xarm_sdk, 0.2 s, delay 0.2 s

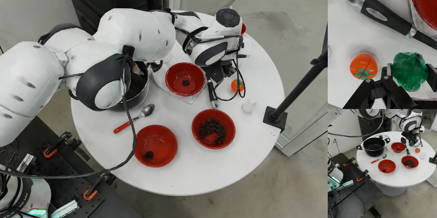R 795 -156 91, 21 0 -98, 20 98 4, 52. Camera 181 -385 950, 35 30 -89, 65 -76 0
arm.set_servo_cartesian([794.6, -156.1, 91.3, 177.8, 11.9, 168.2])
arm.set_gripper_position(498)

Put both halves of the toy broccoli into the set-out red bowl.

arm.set_servo_cartesian([720.0, -153.9, 122.9, 178.1, 11.8, 168.5])
arm.set_gripper_position(105)
